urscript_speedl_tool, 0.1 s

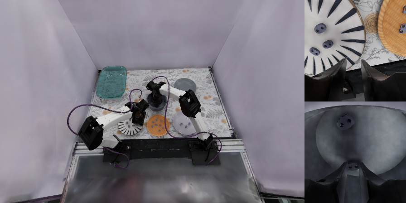R 14 920 513, -14 98 13, 91 8 40, 20. L -115 874 330, 6 98 17, 96 -1 -26, 26. Camera 941, -2 86 51, 100 2 0

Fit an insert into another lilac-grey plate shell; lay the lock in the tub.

speedl(in_tool([0.000, 0.000, 0.000, -0.01, 0.02, -0.07]), a=5) # right
rq_move(255) # right
speedl(in_tool([-0.001, -0.004, 0.004, 0.00, 0.00, 0.00]), a=5) # left
rq_move(182) # left
